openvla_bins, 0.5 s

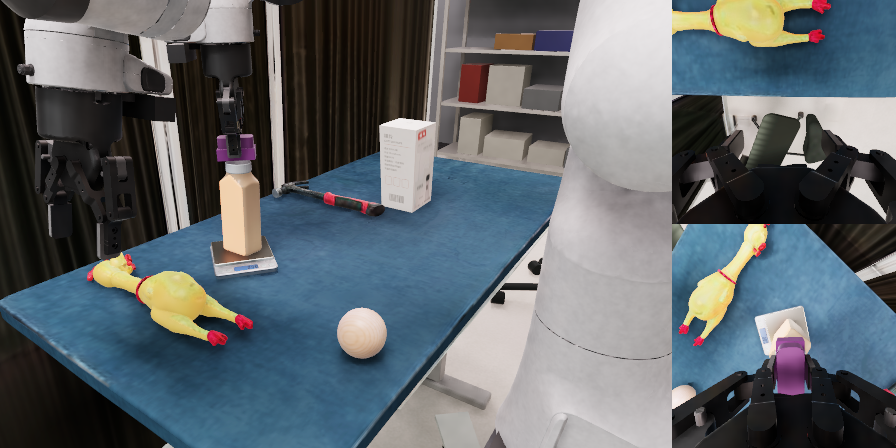R -166 -132 791, 2 92 39, -10 -38 92, 28. L -266 18 508, -10 97 24, 82 22 -52, 85. Camera 390, 0 -92 -38

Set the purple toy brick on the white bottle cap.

128 128 128 128 128 128 0 128 128 128 128 128 128 254
